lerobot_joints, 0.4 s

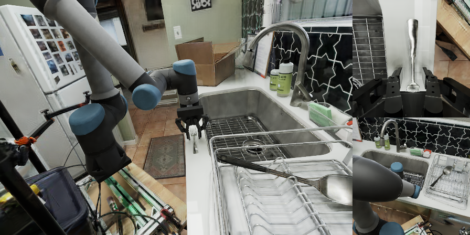R joints -231 -87 143 -146 -90 84, 315 -180 25, 0 1 -100, -70 71 0, 34. Camera -112 -623 429, 56 70 -45, 72 -68 -17
{"j1.pos": -231.5, "j2.pos": -87.4, "j3.pos": 143.4, "j4.pos": -145.9, "j5.pos": -90.0, "j6.pos": 83.9, "grip.pos": 40}

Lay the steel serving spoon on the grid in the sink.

{"j1.pos": -234.3, "j2.pos": -93.8, "j3.pos": 138.6, "j4.pos": -134.5, "j5.pos": -90.7, "j6.pos": 74.0, "grip.pos": 40}
